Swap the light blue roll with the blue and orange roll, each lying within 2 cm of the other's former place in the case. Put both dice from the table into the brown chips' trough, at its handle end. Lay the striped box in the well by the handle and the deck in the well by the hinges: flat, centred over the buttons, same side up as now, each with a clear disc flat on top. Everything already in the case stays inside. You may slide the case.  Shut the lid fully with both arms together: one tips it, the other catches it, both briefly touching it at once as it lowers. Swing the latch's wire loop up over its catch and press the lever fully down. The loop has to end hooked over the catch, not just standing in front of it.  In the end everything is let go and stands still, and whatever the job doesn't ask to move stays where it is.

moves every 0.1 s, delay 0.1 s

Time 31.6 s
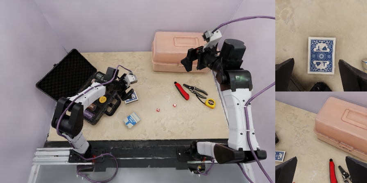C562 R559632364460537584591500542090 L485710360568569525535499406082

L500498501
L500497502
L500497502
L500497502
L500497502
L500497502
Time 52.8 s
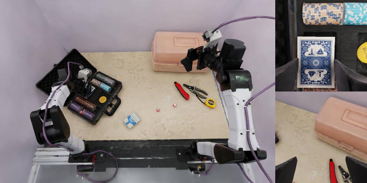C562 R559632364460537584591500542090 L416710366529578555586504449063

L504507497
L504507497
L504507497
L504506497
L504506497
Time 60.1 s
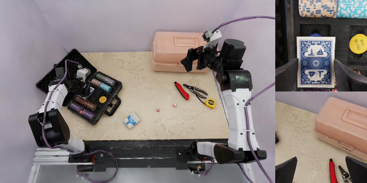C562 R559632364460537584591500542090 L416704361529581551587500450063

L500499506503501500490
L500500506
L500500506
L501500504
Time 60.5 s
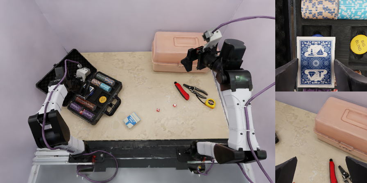C562 R559632364460537584591500542090 L415704362529580553587502450063

L501501502
L502502500
L502502500
L502502499
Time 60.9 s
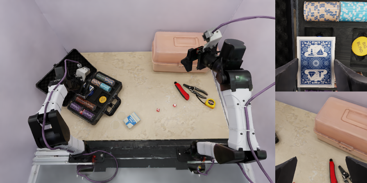C562 R559632364460537584591500542090 L415704363528579554587503450063

L502503499
L502503499
L502502499
L502502499
L501502499
L501502499
L501502499
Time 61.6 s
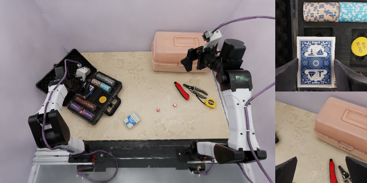C562 R559632364460537584591500542090 L415704363529579554586503450063

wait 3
L503505503497500501490
L505509507495500502490
L505508508495500502490
L500509504497499502490
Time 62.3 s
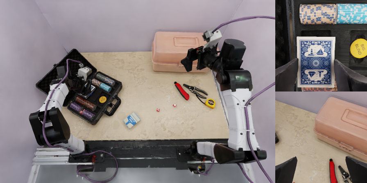C562 R559632364460537584591500542090 L418706365531580551585501447063

L495508499498497502490
L493506498499496503490
L493509498499496503490
L493512497498496503490
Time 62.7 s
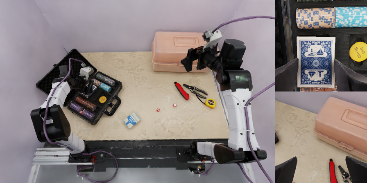C562 R559632364460537584591500542090 L419707366531580551584501446063

L494515496498496502490
L494517496498497502490
L494516496498497502490
L494512497498497502490
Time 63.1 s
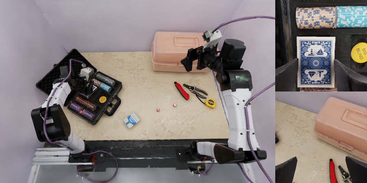C562 R559632364461537584591500542090 L419709366531580551585501447063

L494509497498497502490
L494507497498497502490
L494507496498497502490
L494507496498497502490
L494506496498497502490
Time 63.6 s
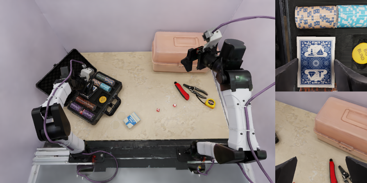C562 R559632364461537584591500542090 L419710366531581551585501447063

L495505497499497502490
L495505497498498502490
L496505497499498502490
L497504497
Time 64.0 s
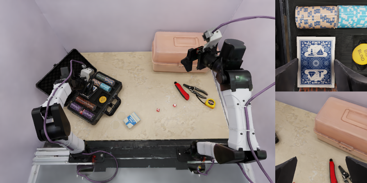C562 R559632364461537584591500542090 L419710366531580551585501448063

L497504497
L497504497
L497504497
L497504497
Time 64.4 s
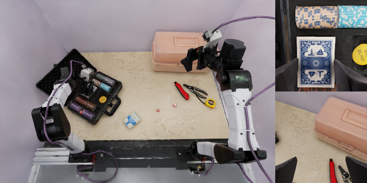C562 R559632364461537584591500542090 L419710366531580552585501448063

L498504497
L498504497
L498504497
L497504497
L497504497
L499503500
L501503502
L502503505
L502503507
L503502510
L504502511
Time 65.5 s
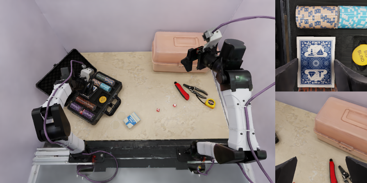C562 R559632364461537584591500542090 L418711367529580552586502450063

L504502509
L506493508
L506491508
L506491508
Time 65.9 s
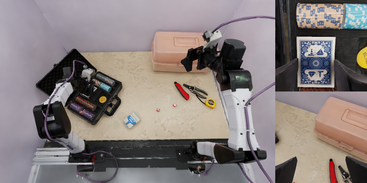C562 R559632364461537584591500542090 L418713367526583550587502450063

L506491508
L505492507
L504493505
L504493504
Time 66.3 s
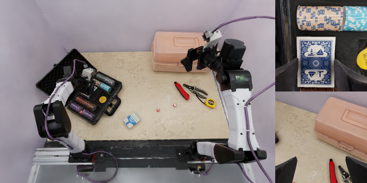C562 R559632364461537584591500542090 L418713367526583549587502450063

L504493504502501498490
L504493504502501498490
L504494504502501498490
L503495504502501498490
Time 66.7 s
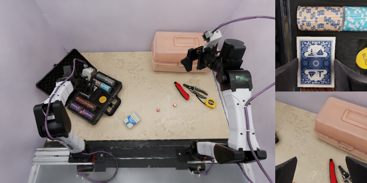C562 R559632364461537584591500542090 L418713368526583549587502450063

L503496504502501499490
L503496504
L503497503
L503497503
L503497503
L503497503
L503497503
L502497503
L502497503
L502497503
L502497503
L502497503
L502498503
L502497503
L502498503
L502498503
L502498502
L502498502
L502498502
L501499502503501498490
L501501502504501497490
L500502500506501496490
L500504499507501496490
L499505497509501495490
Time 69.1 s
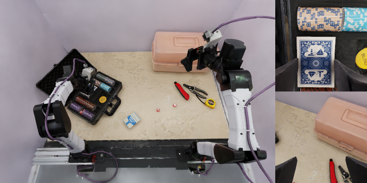C562 R559632364461537584591500542090 L418712368528582550587501450063

L498506496509501495490
L498506497507501496490
L499505497505501497490
L499504497503501498490
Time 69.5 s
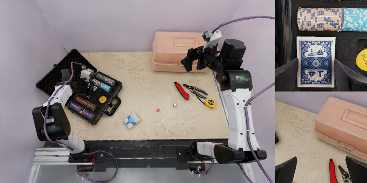C562 R559632364461537584591500542090 L418713367530578555587501450063

L499504497
L499504497
L499504497
L499504497
L499504497
L499504497
L499504497
L499504497
L499504497
L499504497
L496495493499500501490
L494485489497500503490
L493476485494500504490
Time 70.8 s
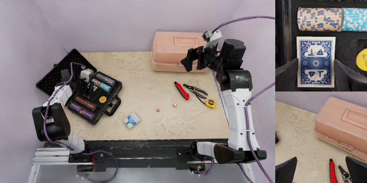C562 R559632364461537584591500542090 L418713367531578555587501450063

L492468482492500506490
L491476481492500506490
L487498471488497506490
L484521464483496506490
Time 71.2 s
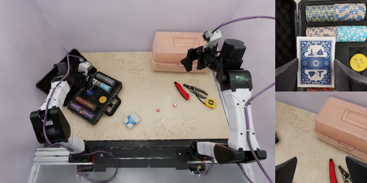C562 R559632364461537584591500542090 L421697372534572561584505446063

L482530463482495506490
L481529466483495507490
L481527468484495507490
L483526470485495507490
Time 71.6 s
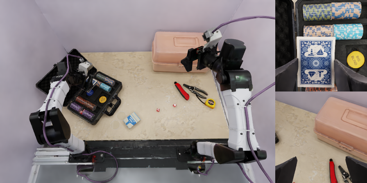C562 R559632364461537584591500542090 L421698370535574557584503445063

L483523474486495506490
L485518479489495506490
L488511486493496504490
L493507492496497503490
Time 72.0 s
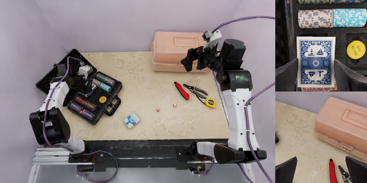C562 R559632364461537584591500542090 L418703364530581550585501447063

L497503497498498502490
hold
L500498502
L501497503
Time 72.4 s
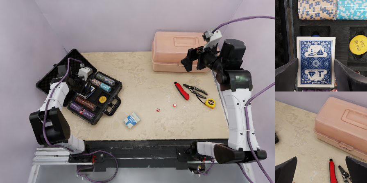C562 R559632364461537584591500542090 L417705362527583549586502449063

L502497503
L502497503
L502497503
L502497503
L502497503
L502497502
L501497502
L501503505
L502508507
L502511509502500499490
L502513508
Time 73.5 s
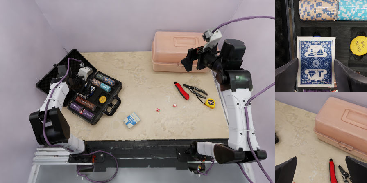C562 R559632364461537584591500542090 L416704364527582550586503449063

L502518505
L503522502
L504524500497501498490
L504524500497501498490
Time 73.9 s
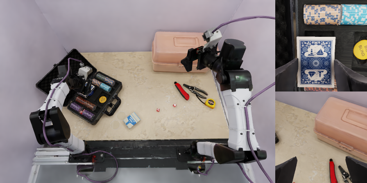C562 R559632364461537584591500542090 L416706365526581552586504450063

L504522501498501498490
L504519500
L504516500
L504514499
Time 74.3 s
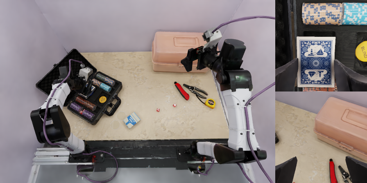C562 R559632364461537584591500542090 L416708365526581552586504450063

L505513499497501498490
L505514498497501498490
L505514498497501498490
L504512498497501498490
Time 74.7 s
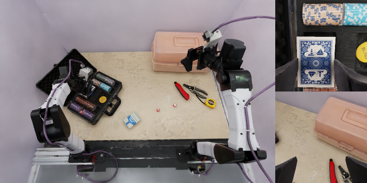C562 R559632364461537584591500542090 L416710366527581552586504450063

L504508498
L503503499
L502501499
hold
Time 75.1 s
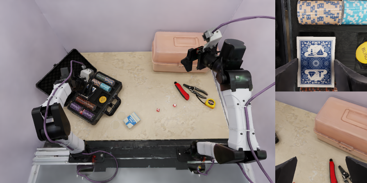C562 R559632364461537584591500542090 L417712365528582550586501449063

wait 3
L503498506
L506498510
L507497513
L506496512
